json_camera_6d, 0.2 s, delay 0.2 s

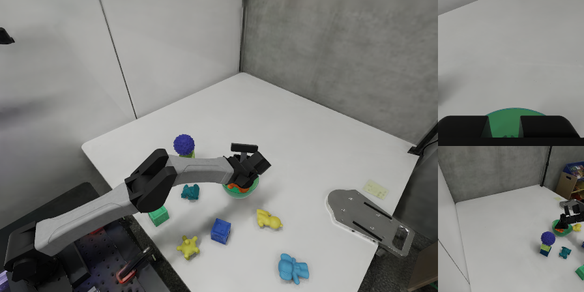R 70 111 876, -4 -20 98, 99 8 6, 4. Camera 741, 1 -73 -69
{"arm": {"position": [0.070, 0.111, 0.876], "rotation": [0.094, -0.976, -0.198, 0.995, 0.084, 0.056], "gripper": 0.004}}

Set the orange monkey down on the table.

{"arm": {"position": [0.069, 0.113, 0.875], "rotation": [0.107, -0.975, -0.193, 0.993, 0.096, 0.065], "gripper": 0.000}}
